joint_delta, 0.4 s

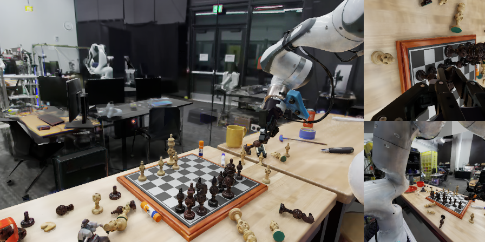R joints -63 23 22 -97 18 82 -42, 423 -261 166, -17 68 -71, 10 73 68, 14. Camera 58 465 412, 72 -65 -24, -67 -74 3

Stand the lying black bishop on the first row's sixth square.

R551482489501491451753486
